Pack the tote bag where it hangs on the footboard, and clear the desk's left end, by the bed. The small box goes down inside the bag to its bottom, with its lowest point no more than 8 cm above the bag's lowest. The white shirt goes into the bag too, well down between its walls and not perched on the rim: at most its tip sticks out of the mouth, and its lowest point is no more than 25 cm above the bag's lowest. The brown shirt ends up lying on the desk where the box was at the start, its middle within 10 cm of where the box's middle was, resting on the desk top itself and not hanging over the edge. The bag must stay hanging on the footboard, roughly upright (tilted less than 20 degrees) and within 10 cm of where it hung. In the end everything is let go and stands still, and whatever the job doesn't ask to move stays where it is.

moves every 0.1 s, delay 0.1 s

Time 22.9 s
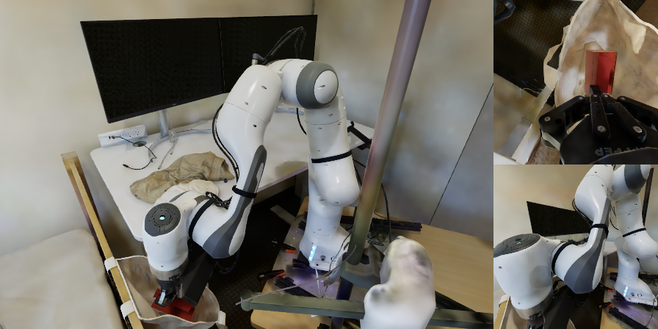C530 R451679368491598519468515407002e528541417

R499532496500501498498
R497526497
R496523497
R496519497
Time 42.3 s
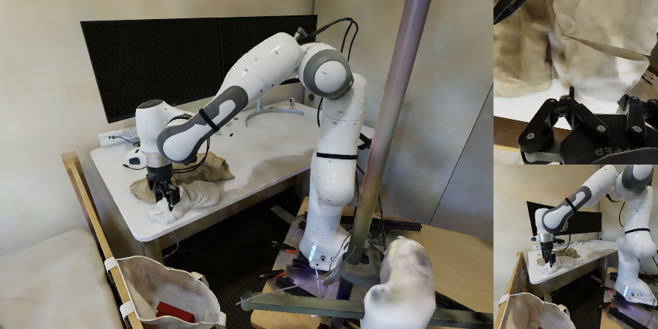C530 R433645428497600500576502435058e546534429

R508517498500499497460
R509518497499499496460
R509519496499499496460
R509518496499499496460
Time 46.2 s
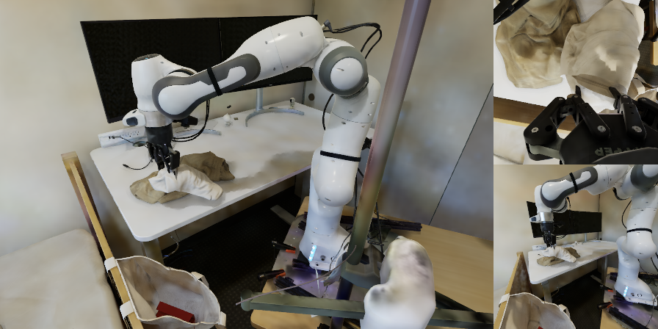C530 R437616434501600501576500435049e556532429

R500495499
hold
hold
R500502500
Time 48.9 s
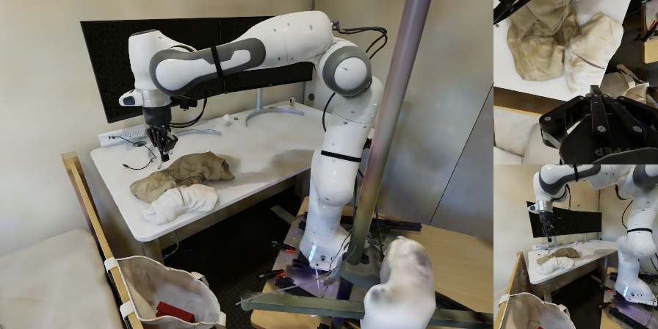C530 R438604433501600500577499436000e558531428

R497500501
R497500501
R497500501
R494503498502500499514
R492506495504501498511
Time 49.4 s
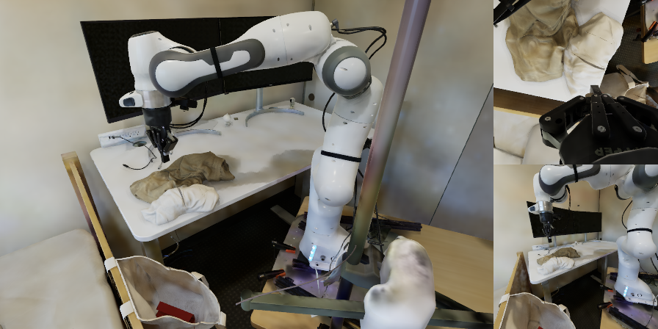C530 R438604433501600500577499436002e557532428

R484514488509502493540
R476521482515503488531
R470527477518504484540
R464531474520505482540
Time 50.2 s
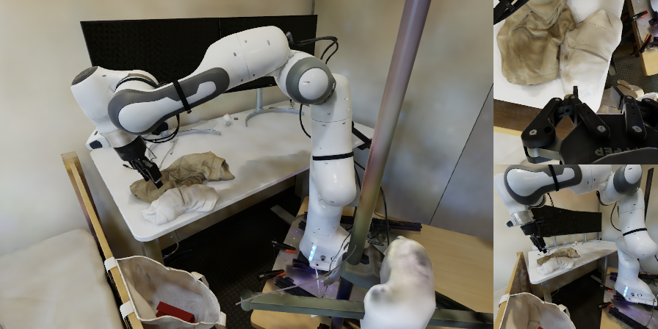C530 R429620421526593525575498434065e529541426

R469533488514505490523
R471532488514505491514
R475526490512504492505
R477521491511504494500
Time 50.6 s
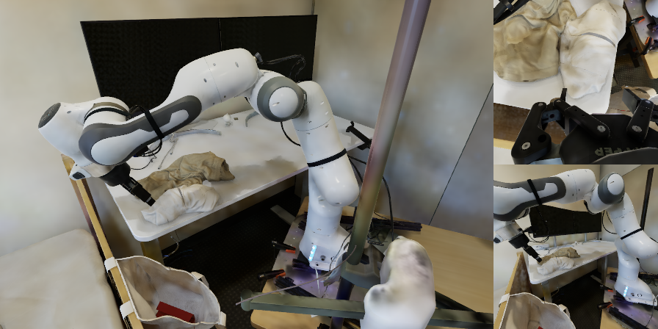C530 R423631417536587535573497432089e513551423

R481514494509503496500
R484508497508503498500
R488501499506503499500
R491497501506502500500
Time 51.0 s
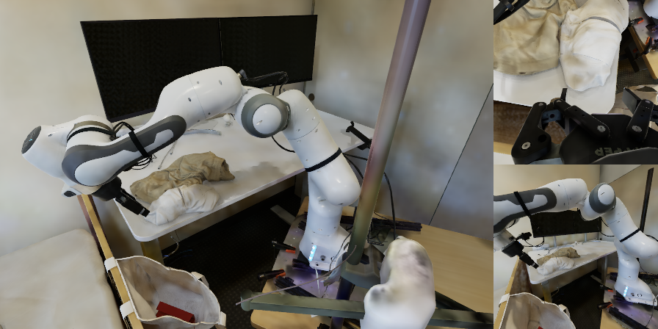C530 R420637415540584538572496431089e505559420

R494495501505502501500
R495495502505502501500
R496495502505502501500
R497496502505502501500
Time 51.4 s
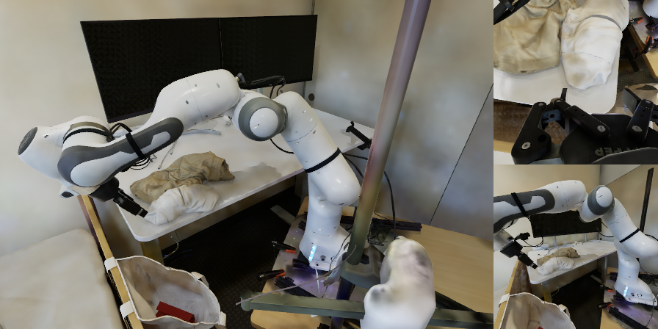C530 R419636415540583538572497430089e504561419

R497498501505501501500
R498499500503501501500
hold
hold
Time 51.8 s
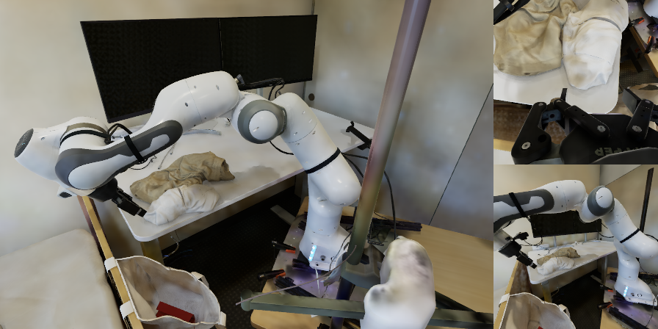C530 R418636415540582541571501429089e503562418

hold
hold
hold
hold
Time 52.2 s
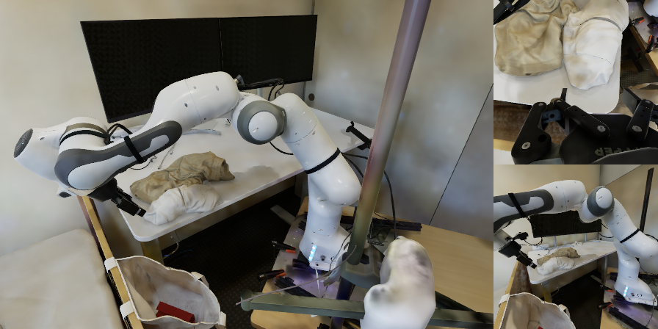C530 R418635415540582541570501429089e504561418

hold
R507504502505501505500
R513508504510503511500
R520512506514504516500
R527512507516504519500
R531511509514503518500
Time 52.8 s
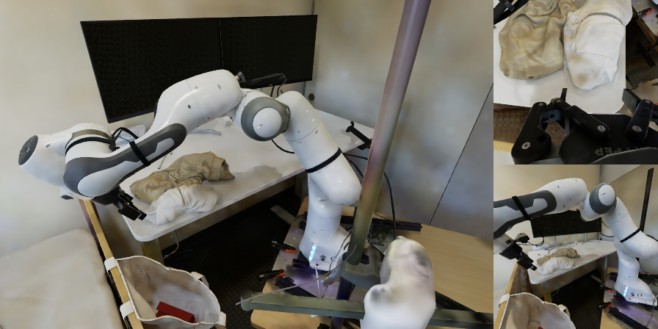C530 R418639416533582548566517427089e507557418

R531511512512502515500
R528512514508501510500
R523514516504500507500
R518515515502499504500
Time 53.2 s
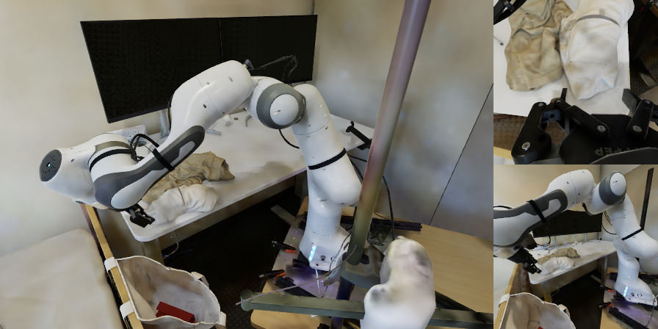C530 R424642418525580555561531427089e514551418

R514514513500499503500
R512512511500499503500
R509508507499499503500
R509506507499499503500
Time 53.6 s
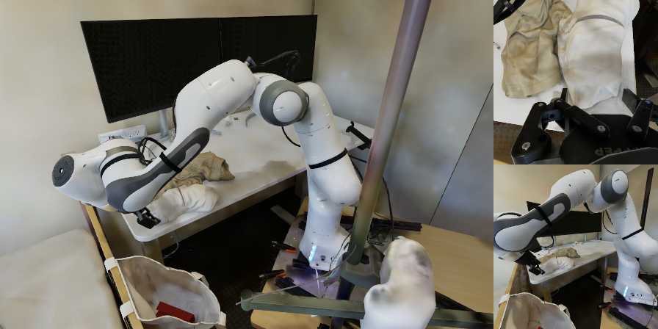C530 R426646421525579556561532427089e516549419

R509506506499498503500
R509507507
R509508508
R509506506
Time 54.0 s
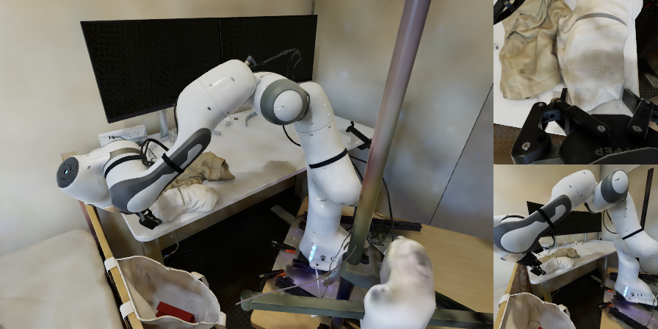C530 R426647423524579556561532428089e516549419

R508504505
R507502503
R506501503
R506500502
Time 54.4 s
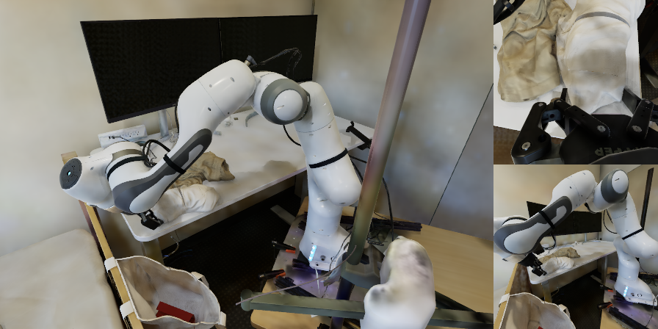C530 R426648423523580556561533428089e517548420

R507500503
R507501502
R506502501
R503503500
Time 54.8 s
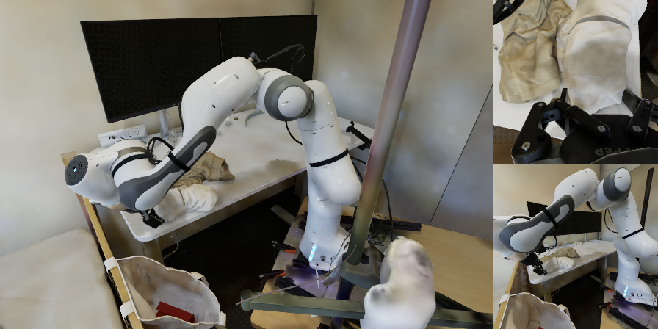C530 R428648424522580555561533428089e519547420

R501503499
R499502499
R498501499
R497500499
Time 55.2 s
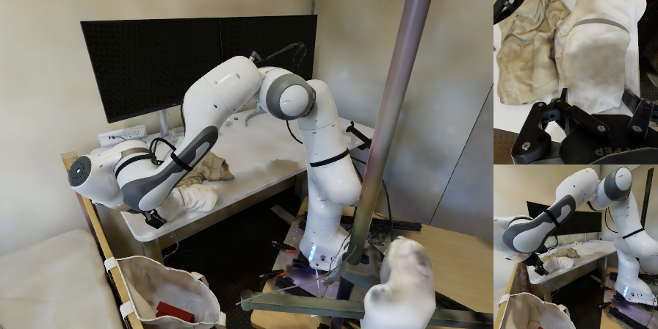C530 R428648424521580555561533428089e520546420

R497500499
R497500499
R498500499
R498500499
R498500499
R498500499
R498500499
R498500500
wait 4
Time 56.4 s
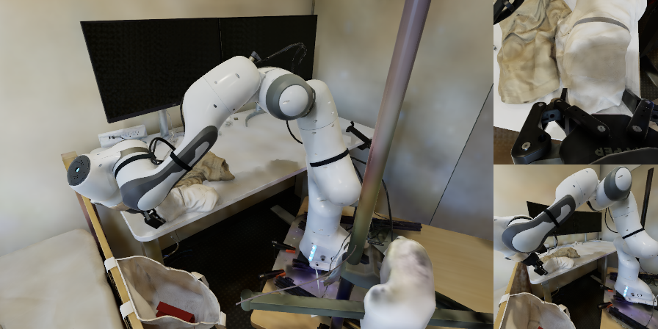C530 R428648424521581555561533428089e519546420

hold
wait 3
R502500500
R503501501
R503501501500500499460
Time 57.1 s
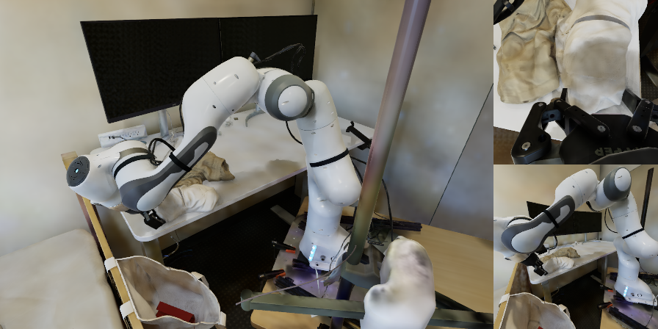C530 R428648424522580555561533428089e519547420

R502501501500500499460
R502501501500500499460
R502502500500500500460
R502503500500500499460
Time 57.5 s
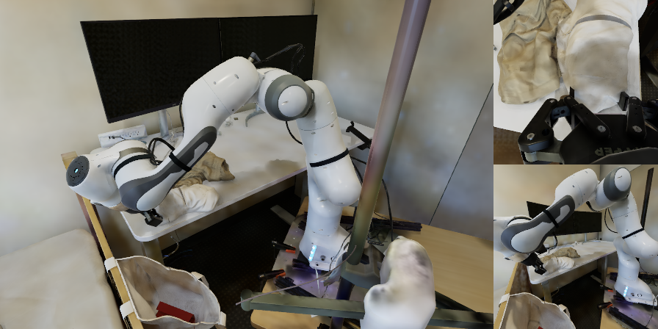C530 R428648424522580556561533428058e519547420

R502503500500500499460
R502503499500500499460
R502503499500500499460
R502503499500500500460
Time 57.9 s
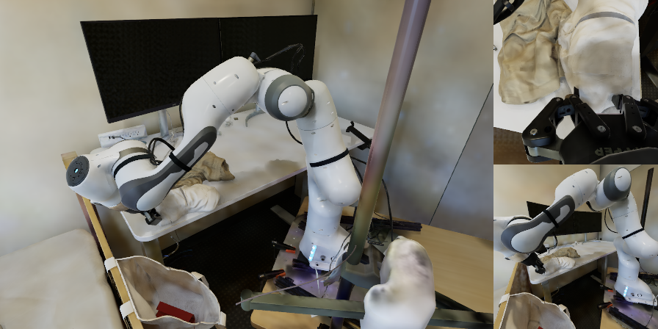C530 R428648424522580556561533428054e519546420

R502503499
R502503500
R502503500
R502503500
R502503500
R502503500
R502503500
R502503500
R502503500
R502503500
R502503500
R502503500
R502495499497499503490
R501487499494497506490
R501480499492496510490
R501472499490494513490
R504473500491495510490
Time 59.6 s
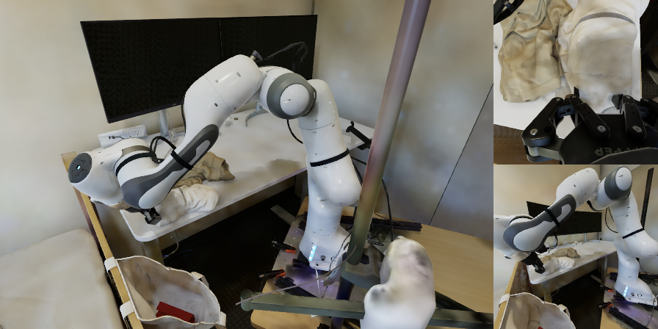C530 R427647424517583553560534428054e522545421

R506478500493496507490
R506485500495497504490
R505491499496498503490
R503493499497498503490
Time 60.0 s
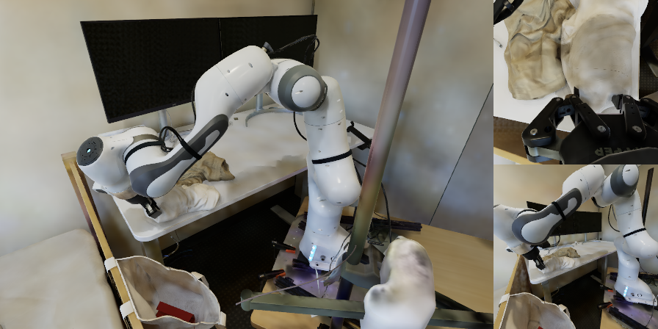C530 R428643424513585551560534428054e527541422

R502493499497498503490
R502492500497498502490
R502492500
R502495500
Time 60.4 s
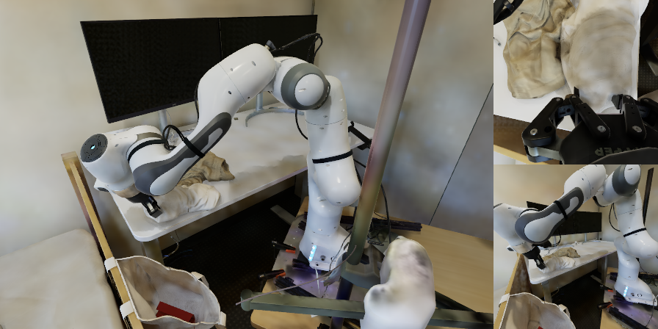C530 R428641424510587548561533428054e529540423

hold
hold
R499503500
R498502500
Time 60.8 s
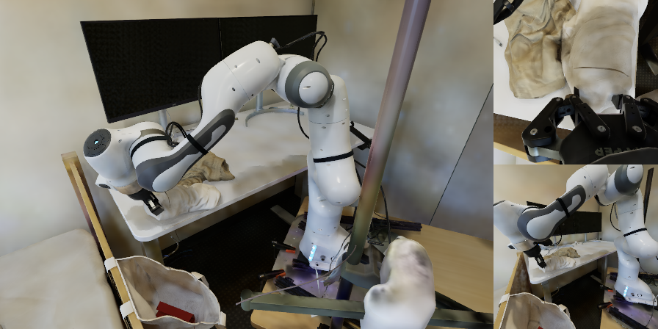C530 R429641424510587548561533428054e531539423

R498501500
R497501500
R497501500
R497501500
R497501500
R497501500
R497501500
R497500500
